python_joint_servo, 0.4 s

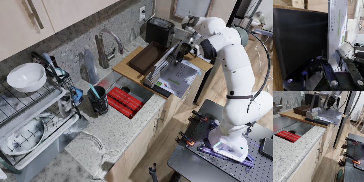R joints -28 48 -28 -79 50 71 -65, 483 -297 231, 1 83 -56, -1 56 83, 27. Camera 157 654 1074, 38 -52 -77, -81 -59 0
arm.servo_j([-0.492, 0.834, -0.495, -1.370, 0.870, 1.247, -1.142])
arm.gripper.move(0.027)

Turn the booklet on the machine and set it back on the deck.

arm.servo_j([-0.599, 0.966, -0.478, -1.134, 0.867, 1.138, -1.111])
arm.gripper.move(0.026)
